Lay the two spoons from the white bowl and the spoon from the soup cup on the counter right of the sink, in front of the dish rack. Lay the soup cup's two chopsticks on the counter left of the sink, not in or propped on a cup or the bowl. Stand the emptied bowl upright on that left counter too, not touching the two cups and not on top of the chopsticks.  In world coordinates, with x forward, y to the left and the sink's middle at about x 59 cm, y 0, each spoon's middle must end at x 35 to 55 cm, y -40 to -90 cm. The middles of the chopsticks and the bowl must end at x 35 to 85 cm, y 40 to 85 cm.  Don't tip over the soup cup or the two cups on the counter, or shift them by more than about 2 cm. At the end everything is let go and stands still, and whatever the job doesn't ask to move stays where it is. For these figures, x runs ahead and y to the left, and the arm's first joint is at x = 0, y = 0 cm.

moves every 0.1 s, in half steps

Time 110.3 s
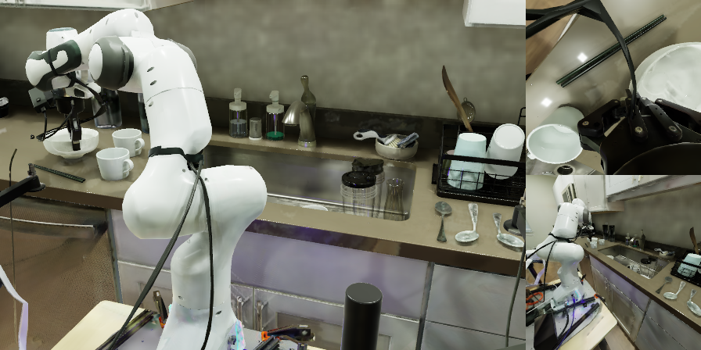C524 R356637607494599509453489587007e437554509

R489508543513504506493
R489508543513504506493
R490506541513504506493
R493506541512504503493
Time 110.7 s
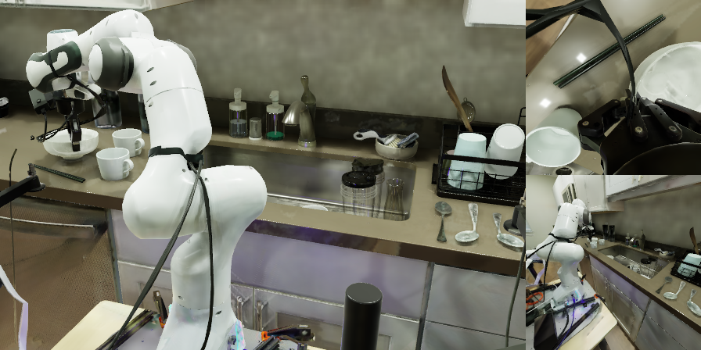C524 R356637608493599510453488587007e437554510

R494506539512504503493
R494504539512504503493
R492504538511504505493
R492504538511506505493
R494504532509504504493
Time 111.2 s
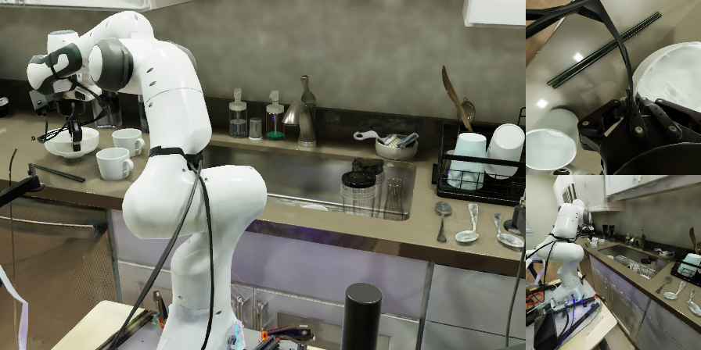C524 R356638611492599513453485587007e436555510

R495500523506504502493
R496498514
R496496507
R496496502
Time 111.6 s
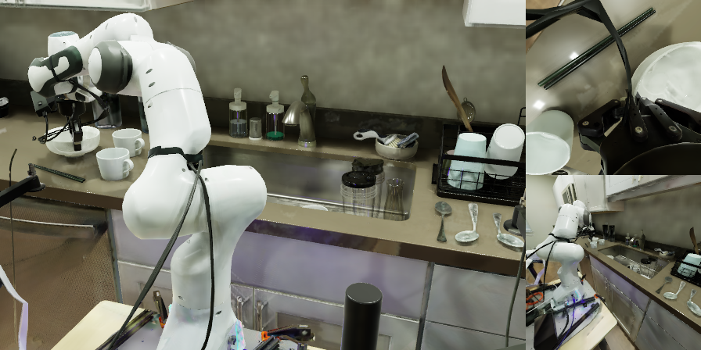C524 R355638613492599515455483588007e436556511

R499496502
R500496500
R501496498
R501496498
R501496498
hold
R502498497
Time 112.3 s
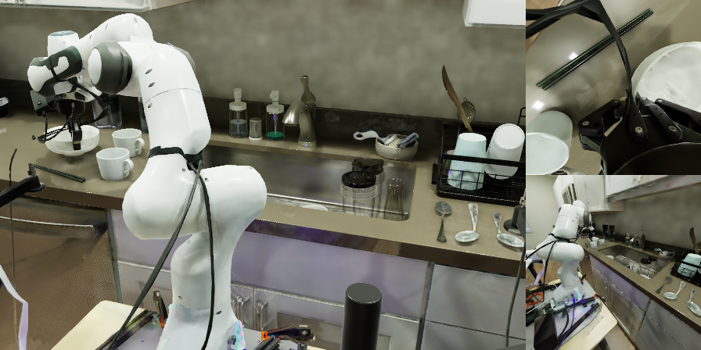C524 R355638613492598515455482588007e436556511

R502500497
R502500497
R502500497498500499538
R502498497498500499538
R505500496498500499537
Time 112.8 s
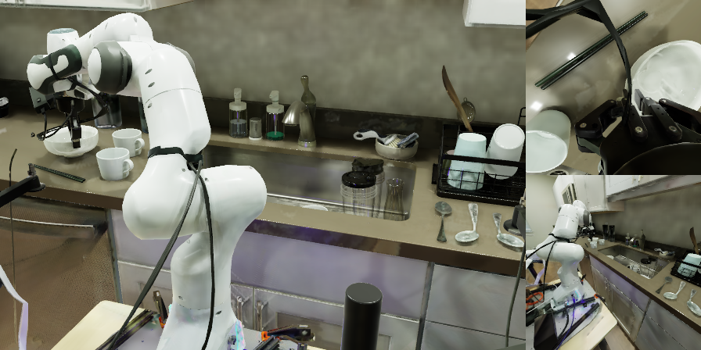C524 R354635614491598517455481587021e436556511

R509512489497500498528
R512524486495500497519
R510526485495500497511
R512510482495500497500
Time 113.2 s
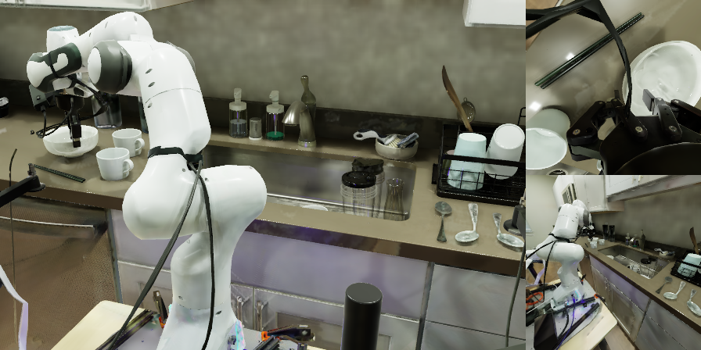C524 R354634615490598517455480587045e436556510

R513492480495500497500
R516458475495500497500
R520430470493498496500
R520406465492498497500
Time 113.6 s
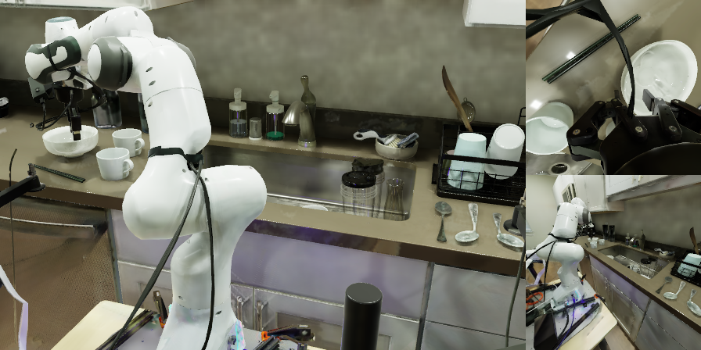C524 R355626614492598518455480587045e436553508

R517396463494498498500
R510432466493498500500
R504472472493496500500
R501510477490496501500
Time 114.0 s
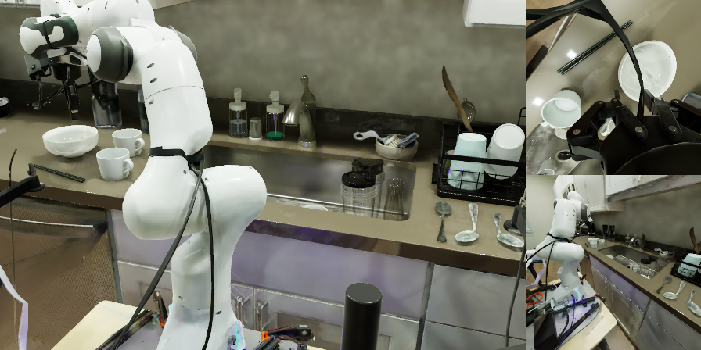C524 R357611611492598520456479587045e438548505

R499528483490496501500
R500532486490496501500
R500532486490496501500
R499528490492496502500
